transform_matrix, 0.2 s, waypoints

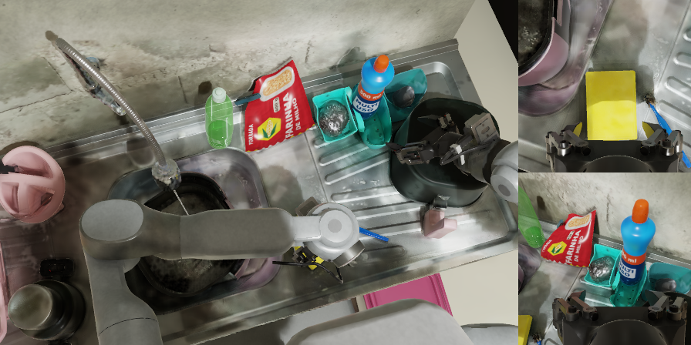R 421 -352 216, 59 24 -77, 37 -93 -1, 89. L 272 -136 63, 10 -2 -99, 38 -92 6, 89. Camera 123 40 1238, 28 -8 -96, -28 -96 0
right matrix: 0.717 0.370 0.591 0.421 0.282 -0.929 0.240 -0.352 0.638 -0.005 -0.770 0.216; gripper: 0.089
left matrix: 0.920 0.379 0.100 0.272 0.383 -0.923 -0.022 -0.136 0.084 0.058 -0.995 0.063; gripper: 0.089

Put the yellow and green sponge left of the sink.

right matrix: 0.708 0.370 0.601 0.422 0.282 -0.929 0.240 -0.353 0.647 0.000 -0.762 0.215
left matrix: 0.919 0.382 0.097 0.276 0.385 -0.923 -0.015 -0.137 0.084 0.051 -0.995 0.033
